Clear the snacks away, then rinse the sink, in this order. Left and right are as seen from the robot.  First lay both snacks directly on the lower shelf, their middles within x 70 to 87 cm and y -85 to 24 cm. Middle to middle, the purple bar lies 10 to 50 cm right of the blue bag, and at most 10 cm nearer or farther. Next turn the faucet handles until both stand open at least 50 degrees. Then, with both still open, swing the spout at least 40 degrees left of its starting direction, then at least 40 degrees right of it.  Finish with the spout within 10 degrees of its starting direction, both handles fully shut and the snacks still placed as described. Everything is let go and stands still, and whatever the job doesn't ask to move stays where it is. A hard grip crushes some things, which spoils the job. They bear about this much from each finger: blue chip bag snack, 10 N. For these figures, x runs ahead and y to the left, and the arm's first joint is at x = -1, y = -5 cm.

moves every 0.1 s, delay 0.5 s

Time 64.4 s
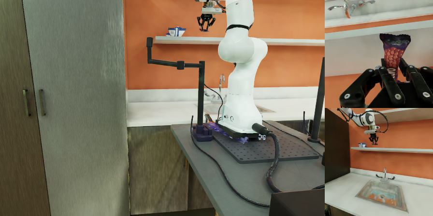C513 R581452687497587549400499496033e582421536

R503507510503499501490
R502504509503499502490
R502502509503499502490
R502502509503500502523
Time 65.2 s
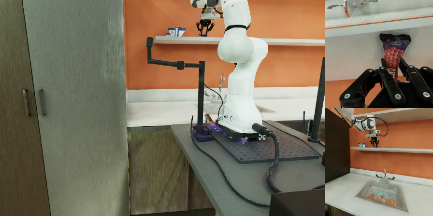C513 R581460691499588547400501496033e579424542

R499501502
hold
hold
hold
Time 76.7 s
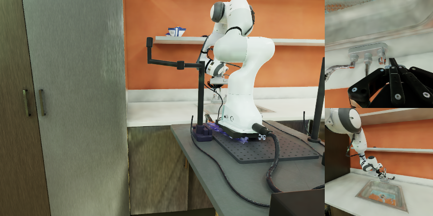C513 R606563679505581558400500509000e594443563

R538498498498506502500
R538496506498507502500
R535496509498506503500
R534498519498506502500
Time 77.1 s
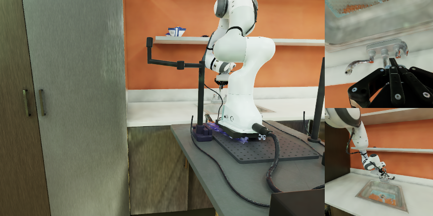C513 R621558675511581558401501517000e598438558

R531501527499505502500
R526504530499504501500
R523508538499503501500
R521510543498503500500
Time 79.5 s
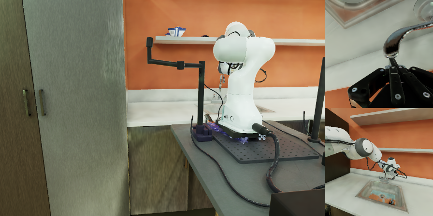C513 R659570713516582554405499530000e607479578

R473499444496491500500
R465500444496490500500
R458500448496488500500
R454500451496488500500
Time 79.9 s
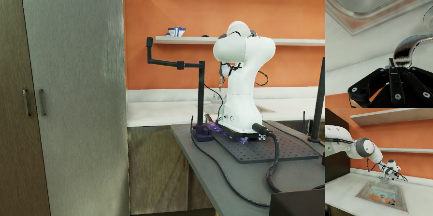C513 R663572707517580557404499529000e609475576

R465500461496491500500
R477501469496494499500
R491490464496497499500
R499480457497500499500
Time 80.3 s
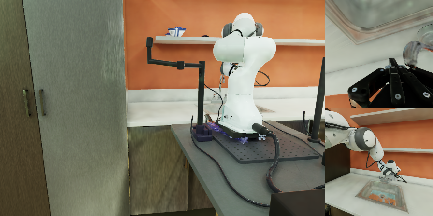C513 R658572697512580558402499521000e614465572

R500469451497501499500
R497460448497501499500
R482457451495499498514
R467457456494497498507
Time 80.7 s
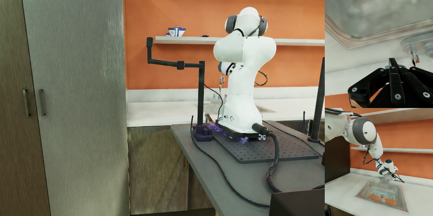C513 R650571691508581559401499515000e616457567

R455460460493496498511
R451463462492496498500
R450465464492498499513
R452466466492498499507
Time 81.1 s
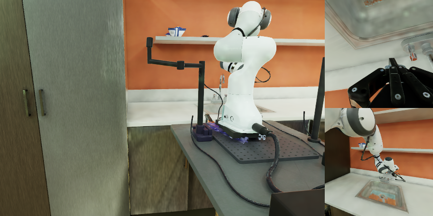C513 R653563683509581558401500516001e616448562

R455470471493499499519
R457474477494500500512
R466482482495501500525
R475489485495502501516
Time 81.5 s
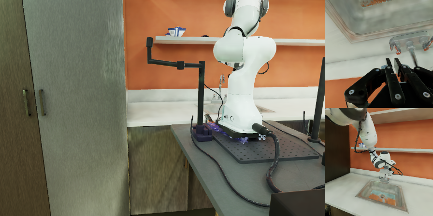C513 R640549676509582556401504510014e606435554

R484495487496502501514
R489498488496502501505
R491499489496502501500
R490498490496502501500
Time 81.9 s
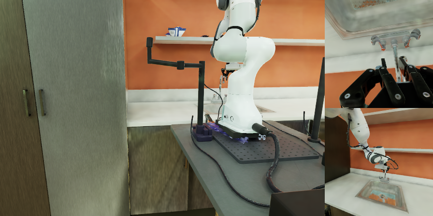C513 R627540673509584554400506507034e597428548

R489497491497502501500
R490497491497502501500
R493498491497502500500
R496500490497502500500
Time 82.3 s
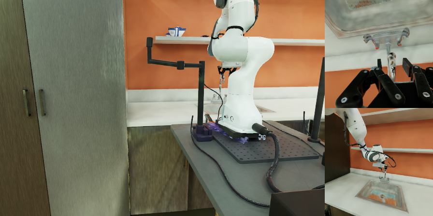C513 R623538673508584553400506507048e593427546

R497501489497502500500
R498501489497502501500
R498501489497502501500
R498500491497502501500
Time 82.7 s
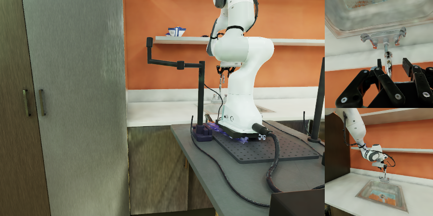C513 R621537674508584553400506507048e592426546

R498499493
R498499496
R499500498
R500500500
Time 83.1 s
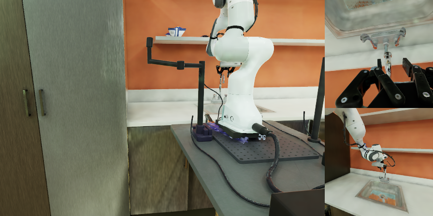C513 R621537673509585552400506508048e592426545

hold
R500501502
R500501502
R500501502
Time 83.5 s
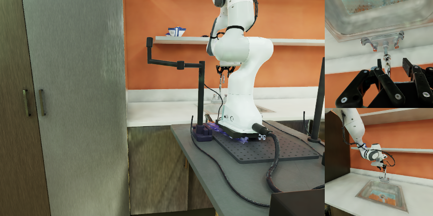C513 R620537671509586550401505509048e591425544

R500501502
R500501502
R500501502
R500501502
R501505510
R502509517
R504513525
R505516531
R505518535501500500481
R506519536501500501481
R501515529501503503483
R496511522501505505494
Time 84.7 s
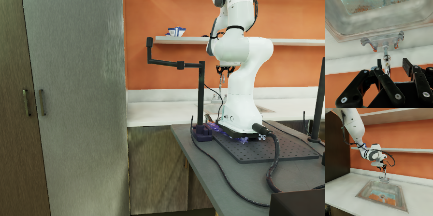C513 R620538672509586550401506509048e591426546

R485506518502510509500
R476503516503514512500
R470501518503517514500
R465502521503518515500
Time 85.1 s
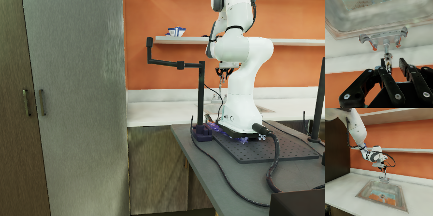C513 R621542679510586550401507508028e591430551

R466502525503518515500
R469502527502519515500
R474503530502519514500
R477503532502519514500
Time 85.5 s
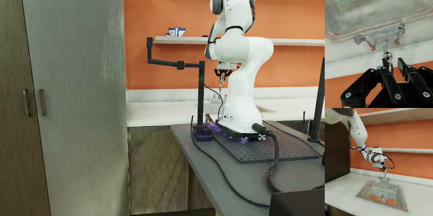C513 R618543681509586550402500518029e590432553

R484504526502514510500
R491504521502508506500
R499504511501502501500
R505504503501497498500
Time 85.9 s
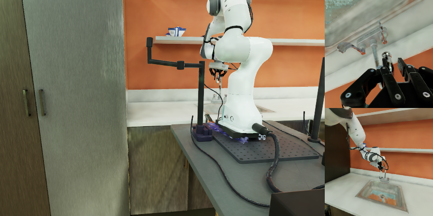C513 R608543686505586550409484537029e586434555

R514503494500490493500
R522503487500484489500
R532503482499480485500
R537501479499478484500
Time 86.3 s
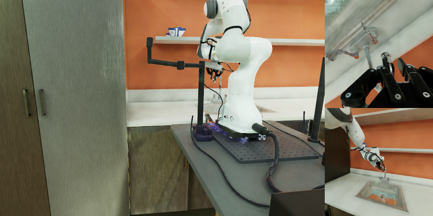C513 R604543690504586551414477546029e583436557

R541499480500477483500
R546498482500477483500
R550498488500477482500
R550498494500476482500
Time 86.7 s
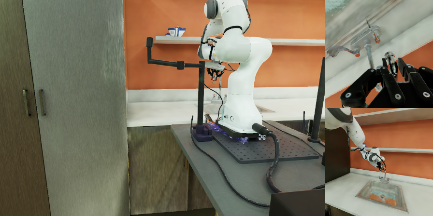C513 R607544688505587550408485536029e585436557

R546498501500476482500
R543498507500476483500
R539498515499475483500
R537499521499475484500
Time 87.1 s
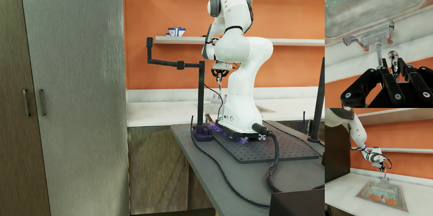C513 R616544684507587549402498517029e589434555

R535500528498475484500
R534501533498475485500
R525502529499482489500
R517502523500489494500
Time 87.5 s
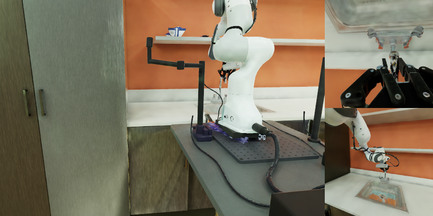C513 R628544683511587548401515495029e595434555

R507503513502497499500
R499503505502502502500
R491502497503508507500
R483502491504514511500
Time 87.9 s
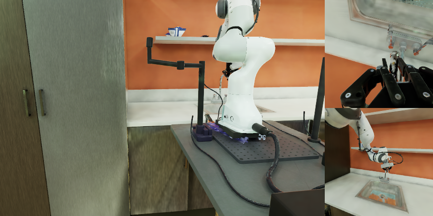C513 R637543687513587548409530472029e599437557

R475502486505518514500
R469500482505520515500
R464498482505521515500
R458498482505521515500
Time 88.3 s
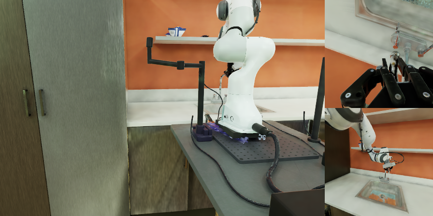C513 R639543689514587548410531470029e600438559

R454499486505521516500
R452499490506520516500
R463498494505514512500
R477498497504509507500
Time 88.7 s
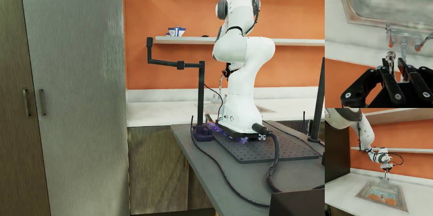C513 R634544686512587548403520488029e598437557

R489488492503505503505
R496478486503503501505
R496469481503502501510
R496464476502502501506
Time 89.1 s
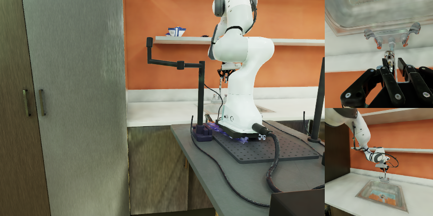C513 R623544683509587549400506507029e594434555

R497472479502501501505
R497483482
R498494486
R499499490
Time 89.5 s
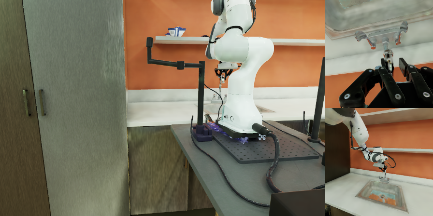C513 R620541682509587549401504510035e592432553

R500501493
R500500495
R500499496
R500497497
